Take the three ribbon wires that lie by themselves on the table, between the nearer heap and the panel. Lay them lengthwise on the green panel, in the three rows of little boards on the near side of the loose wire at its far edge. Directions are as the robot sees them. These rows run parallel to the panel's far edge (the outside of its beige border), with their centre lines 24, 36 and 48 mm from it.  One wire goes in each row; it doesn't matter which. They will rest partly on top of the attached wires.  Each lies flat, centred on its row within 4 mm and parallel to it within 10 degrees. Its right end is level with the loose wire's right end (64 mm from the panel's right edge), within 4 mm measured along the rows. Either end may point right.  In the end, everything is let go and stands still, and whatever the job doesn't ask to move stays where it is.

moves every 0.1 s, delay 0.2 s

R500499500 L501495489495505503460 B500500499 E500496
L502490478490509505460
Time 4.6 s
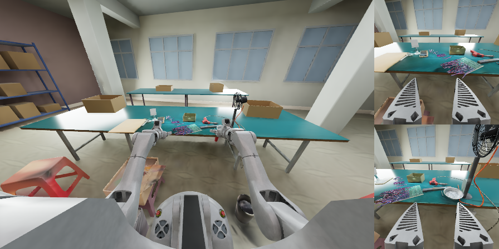C527 R563608442500543590600500500119e553587285 L449612439499546589600502500119e436587284 E500527

L499487473488511506481
L499490472488511506505
L496493472490512507500
L496494483493506505500
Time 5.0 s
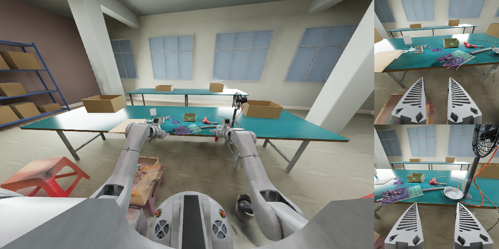C527 R563607442500543590600500500119e553587285 L451610427510561579598508481079e425580288 E500527

L494496482491505505500e432441513
L493495474487508508500e428420519
L487495464483511510500e430404521
L480494457481512511500e437395520
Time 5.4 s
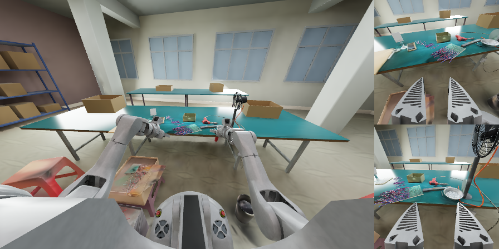C527 R563607442500544590600500500119e553587285 L456610423515566573595509472079e411569291 E500527

L473493453480512512500e448391518
L468491455481511512500e461393516
L465485463484510511500e476403513
L469476479489508509500e490421510
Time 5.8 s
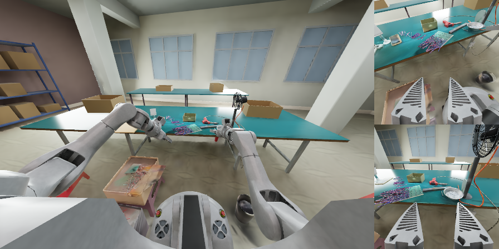C527 R563607442500544590600500500119e553587285 L459614404520584551586510450079e398543298 E500527

L488476484491509507500
L496481482491510506500
L498483482492510505500
L498484494497505503500
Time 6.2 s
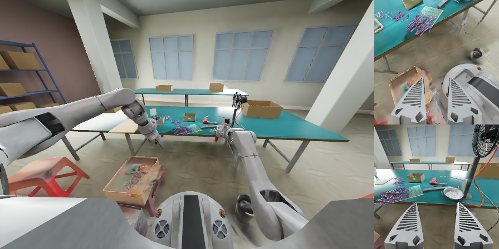C527 R563607442500544590600500500119e553587285 L453613391516594531577508436079e396516304 E500527

L501488494496505503500e510474506
L501499484493507504500e514475509
L503491491495507503500
L503492497498504501500
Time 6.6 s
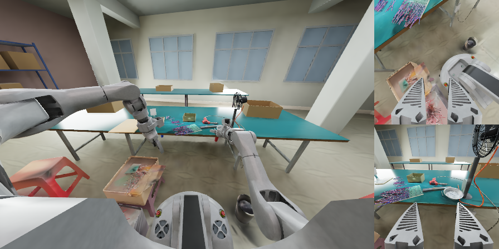C527 R563607442500544590600500500119e553587285 L452612384513597519570505429079e399505307 E500527

L502499495498503502500
L500504492496504503500e512483506
L501503493496504502500e514480506
L505493503499503500500
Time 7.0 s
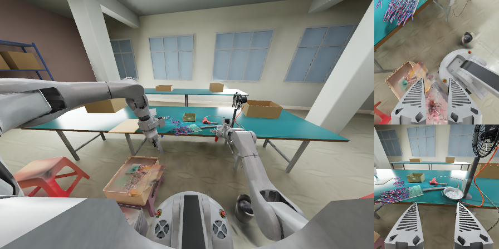C527 R563607442500544590600500500119e553587285 L451614379510599512566502425079e403500309 E500527

L504496500499503500500
L502500498498503501500
L502502496498503502500e513485504
L502501497498502501500e514483504
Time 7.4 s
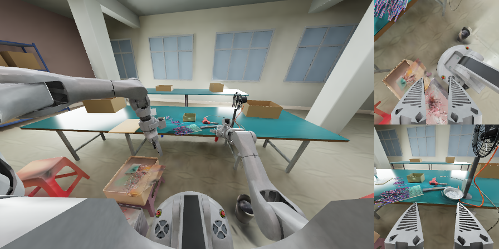C527 R563607442500544590600500500119e553587285 L452613379510599509563501422079e407495311 E500527

L504493506
L504495504
L502499500
hold
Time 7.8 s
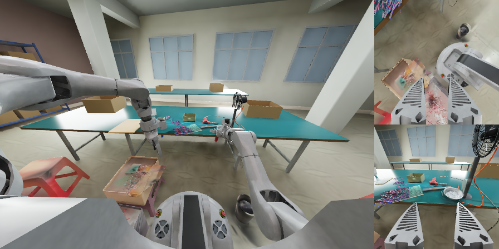C527 R563607442500544590600500500119e553587285 L452613378509599507561500421079e410491313 E500527

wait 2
B505500500
B510499500
B515499500
B519499500
B521498500
B522498500
B522498500
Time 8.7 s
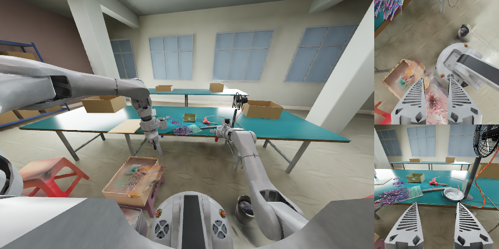C527 R567614442501544590600500499119e555594285 L455620380509599507560500420079e412498314 E500527

B522497500
B522497500
B522497500
B522496500
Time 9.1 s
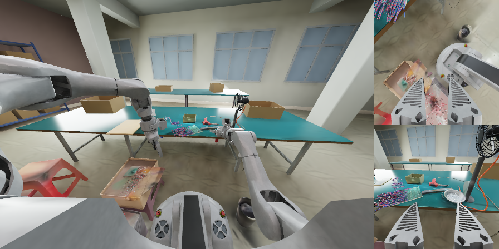C528 R565616440502544590600500498119e552596283 L453622379509599507560500420079e409500314 E500527

B522496500
B522496500
B522497500
B522497500
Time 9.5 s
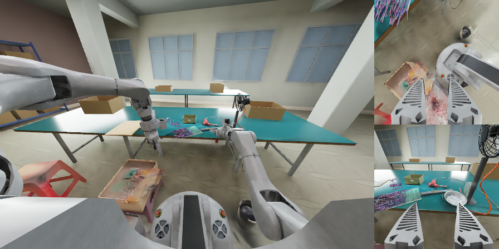C528 R566614442501544590600500499119e555594285 L455620379509599507561500421079e412498314 E500527

B522497500
B522497500
B522497500
B522496500
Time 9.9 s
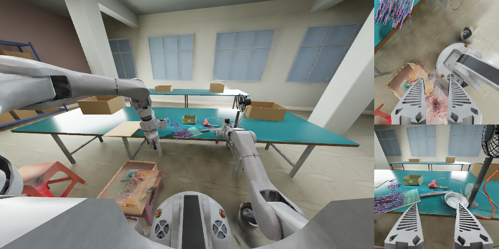C527 R562615447501544590600500499119e550595290 L451621385509599507560500420079e407499319 E500527

B522496500
B522496500
B522497500
B522497500
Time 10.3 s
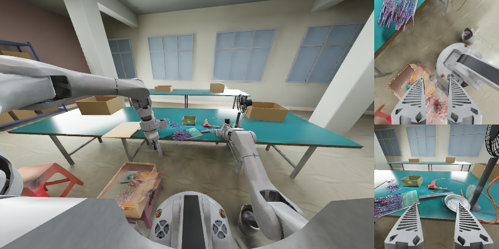C527 R566612443501544590600500499119e555592286 L455618380509599507561500421079e412496314 E500527

B522497500
B522497500
B522496500
B522496500
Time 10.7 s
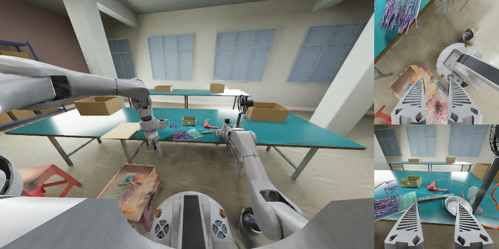C527 R563611441501544590600500499119e552590284 L452616378509599507561500421079e409494312 E500527

B522496500
B522497500
B522497500
B522497500
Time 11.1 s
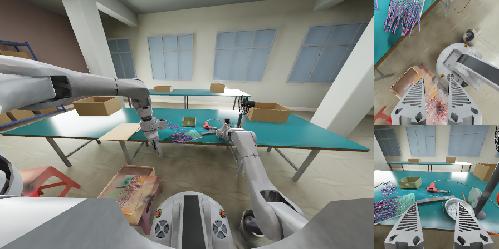C528 R566613447501544590600500499119e554593290 L455619384509599507561500420079e412497318 E500527

B522497500
B522497500
B522496500
B522496500
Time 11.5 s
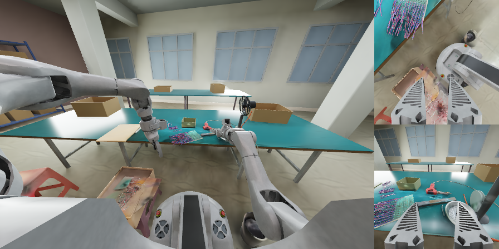C528 R567612444500544590600500500119e557591287 L456617380509599507561500421079e414495314 E500527

B522496500
B522496500
B522497499
B522497500
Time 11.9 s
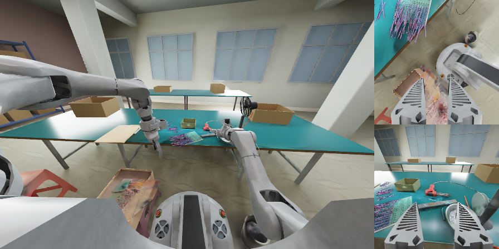C528 R568614441503544590600500497119e553594284 L455620381509599507559500419079e411498316 E500527

B522497500
B522497500
B522497500
B522497500
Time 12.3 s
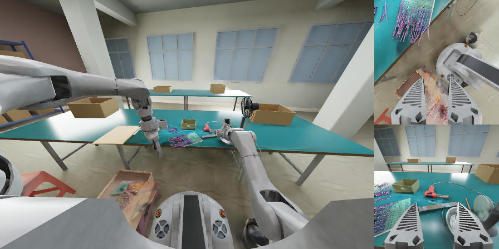C527 R562613445501544590600500499119e550593288 L451619382509599507561500421079e408497316 E500527

B522496500
B522496500
B522496500
B522497500
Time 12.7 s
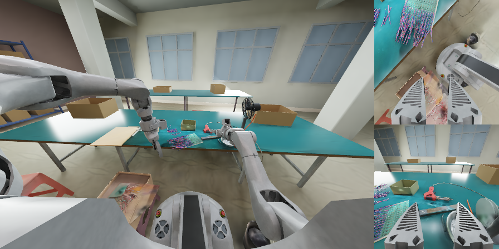C528 R567613442501544590600500499119e556593285 L456619379509599507561500420079e413497314 E500527

B522497500
B522497500
B522497500
B522496500
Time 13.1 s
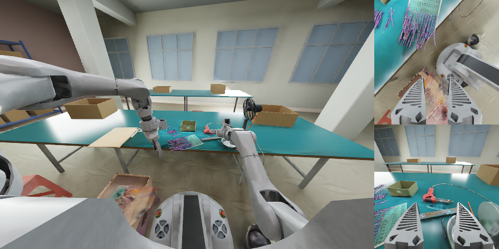C527 R565611443502544590600500498119e552591286 L453617382509599507560500420079e409495317 E500527

B522496500
B522496500
B522497500
B522497500
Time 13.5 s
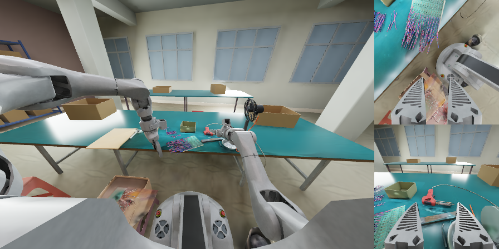C527 R565614445501544590600500499119e553593288 L454619382509599507560500420079e411497317 E500527

B522497500
B522497500
B522497500
B522497500
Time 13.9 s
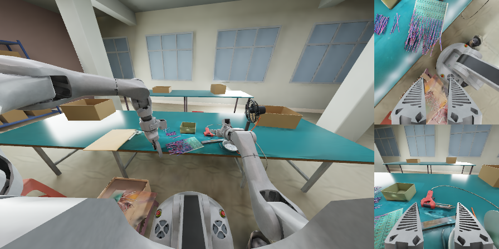C527 R565616445500544590600500500119e554596287 L454622381509599507561500421079e411500315 E500527

B522496500
B522496500
B522496500
B522497500
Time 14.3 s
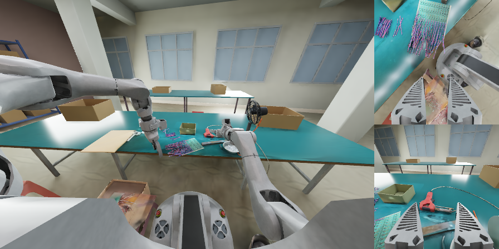C526 R565610445500544590600500500119e554590288 L454616382509599507561500421079e411494316 E500527

B522497500
B521497500
B521497500
B521496500
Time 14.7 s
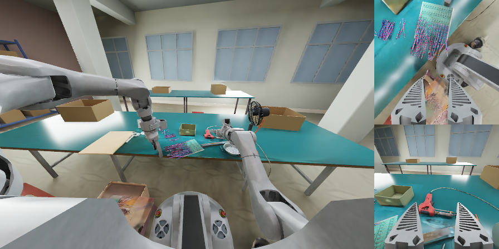C527 R570612444501544590600500499119e558592287 L458618381509599507561500421079e416496315 E500527

B522496500
B522496500
B522497500
B522497500
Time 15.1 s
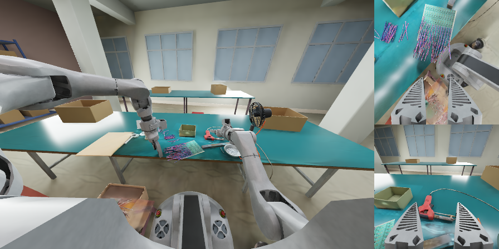C528 R564616441501544590600500499119e552596284 L453622379509599507560500420079e409500314 E500527

B522497500
B522497500
B522497500
B522496500
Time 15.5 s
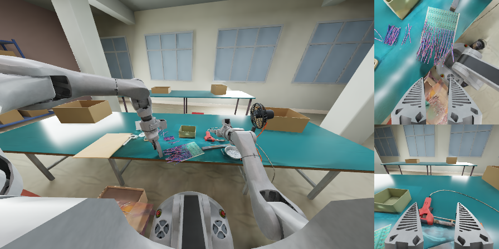C527 R564612445500544590600500500119e554592288 L453618381509599507561500421079e411496315 E500527

B522496500
B522496500
B522497500
B522497500
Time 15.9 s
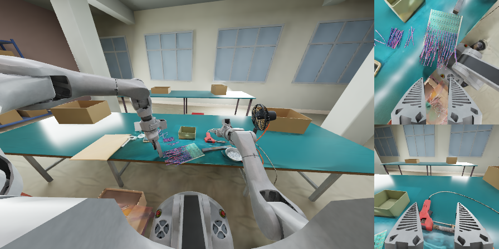C526 R565614443500544590600500500119e555594286 L455620379509599507561500421079e412498313 E500527

B522497500
B522497500
B522496500
B522496500
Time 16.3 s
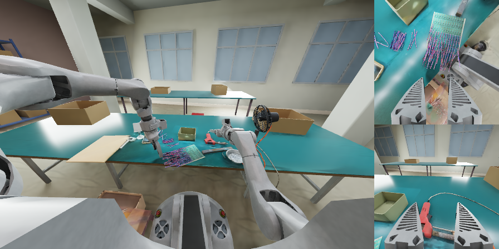C527 R564613443502544590600500498119e551593286 L453619381509599507560500420079e409497316 E500527

B522496500
B522497500
B522497500
B522497500
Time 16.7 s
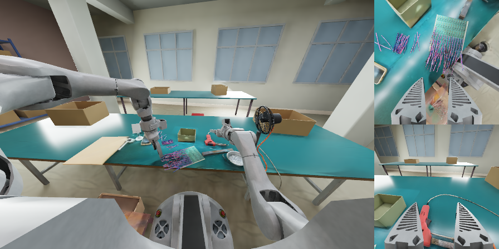C527 R566612443501544590600500499119e554592286 L455618380509599507560500420079e411496315 E500527

B522497500
B522497500
B522497500
B522496500
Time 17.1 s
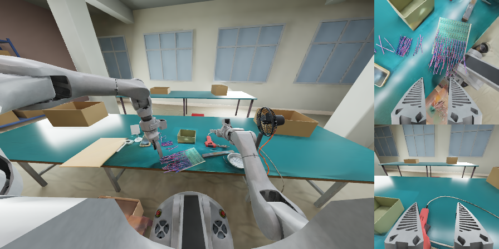C527 R567613444502544590600500498119e554593287 L455619382509599507560500420079e411497317 E500527

B522496500
B522496500
B522496500
B522497500
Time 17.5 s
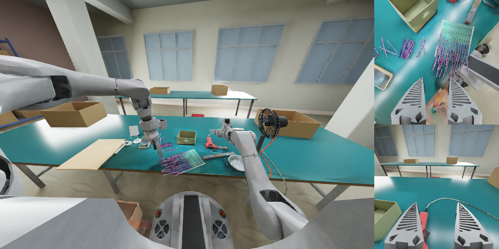C527 R565611443501544590600500499119e553591286 L454617380509599507561500420079e410495315 E500527

B522497500
B522497500
B522497500
B522497500
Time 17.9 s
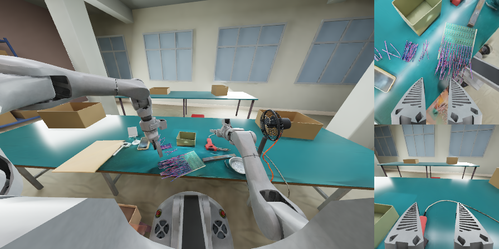C527 R565612442502544590600500498119e552592285 L453618380509599507560500420079e409496315 E500527

B522497500
B522496500
B522496500
B522496500
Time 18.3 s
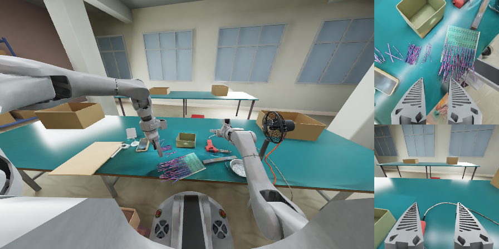C528 R562611445500544590600500500119e551591288 L451617382509599507561500421079e408495316 E500527

B522497500
B522497500
B522497500
B522497500
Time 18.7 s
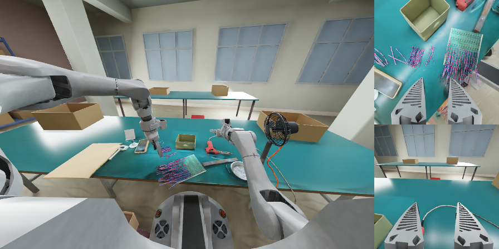C527 R566612443502544590600500498119e552592286 L454618381509599507560500420079e410496317 E500527

B522496500
B522496500
B522496500
B522497500
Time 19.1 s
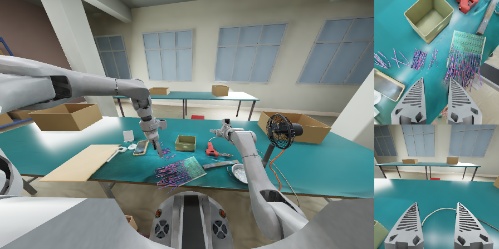C528 R563610441501544590600500499119e552589283 L452615377509599507561500421079e409493312 E500527

B522497500
B517497500
B512498500
B507498500
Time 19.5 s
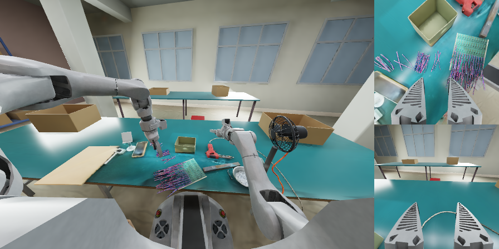C528 R563611440501544590600500499119e551591282 L452617377509599507560500420079e408495311 E500527

hold
hold
hold
hold
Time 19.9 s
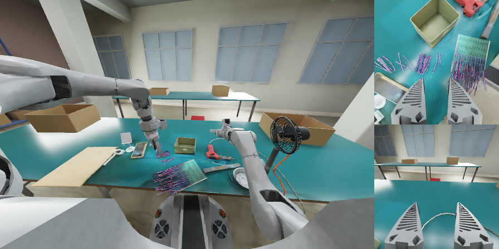C527 R568610445500544590600500500119e558590287 L457616381509599507561500421079e416494316 E500527

L509511500499498502460
L517522500498495504460
L511519497498496503460
L508519496497497503478e522501511
L509519498497496503487e527499512
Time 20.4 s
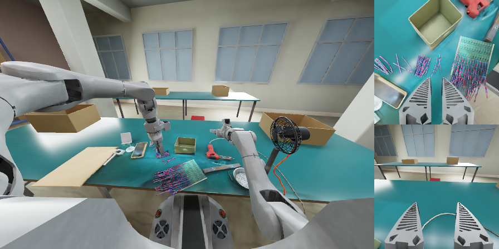C527 R569610445500544590600500500119e558590287 L462621382506600506564501423026e421497320 E500527

L513514507500497502500
L508509504
L505510500499498501500
L504510500499497501500e519496505
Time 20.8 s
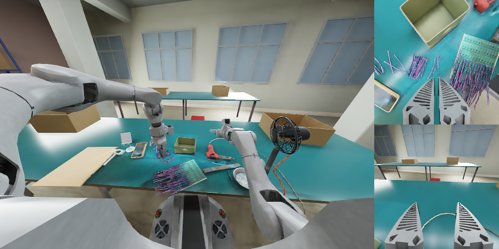C527 R568610445500544590600500500119e558590287 L465628381503600503568500427012e429498324 E500527

L503511499499498502500e521494505
L505502508502499501500
L504504504
L502506501499498501500e514498503
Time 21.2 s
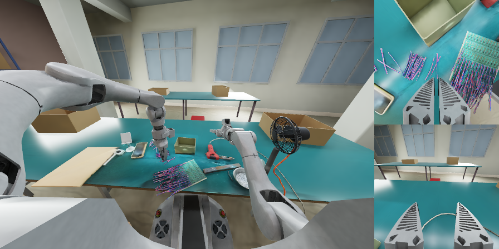C527 R568610445500544590600500500119e558590287 L466631381501600502570501428012e434498326 E500527

L502507500e518497503
L505503505
L505502503501499500500
L502502501
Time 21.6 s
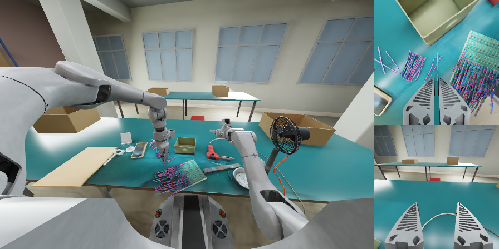C527 R568610445500544590600500500119e558590287 L466634381500600501571501430012e438498327 E500527

Le507498501
Le506498500
L504497503
L503498501
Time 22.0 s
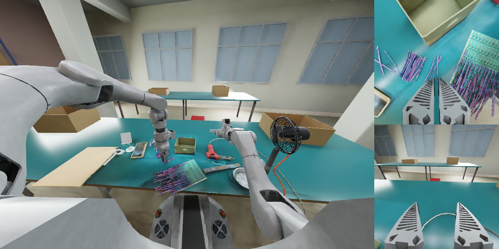C527 R568610445500544590600500500119e558590287 L466635381499600501572501430012e439498327 E500527

L498501499
L498501499
hold
hold
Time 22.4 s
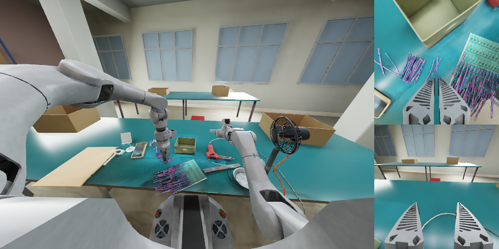C527 R568610445500544590600500500119e558590287 L467634381500600501572501430012e439497327 E500527

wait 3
L500502500
L500504500499499500500
L501506500499498500500
L501505498
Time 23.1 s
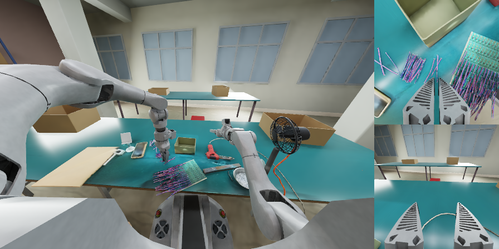C527 R568610445500544590600500500119e558590287 L467635382500600501572501431012e440498327 E500527

L500506497
L500507498e508498500
L500505499e509496500
L505499503
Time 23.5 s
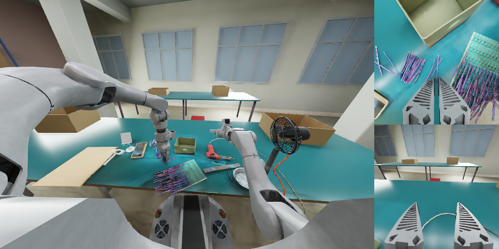C527 R568610445500544590600500500119e558590287 L466638380499600500573501432012e441499327 E500527

L504501501
L502502500
L501503499
L501503499
